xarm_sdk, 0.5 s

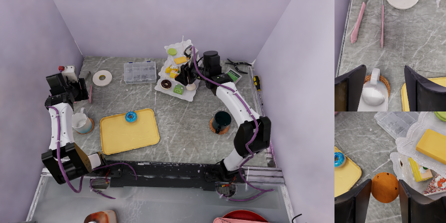R 411 -59 252, 48 79 -39, 82 -56 -13, 43. L 326 422 194, 76 13 -64, 17 -99 1, 57. Camera -161 -13 972, 46 1 -89, 4 -100 1
right.set_servo_cartesian([411.2, -58.7, 252.4, -161.8, -66.0, 38.6])
right.set_gripper_position(400)
left.set_servo_cartesian([325.7, 422.3, 194.2, 179.5, -50.4, 10.2])
left.set_gripper_position(539)

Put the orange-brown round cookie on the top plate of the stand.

right.set_servo_cartesian([461.3, -110.8, 327.2, -174.7, -77.6, 60.5])
right.set_gripper_position(296)
left.set_gripper_position(540)
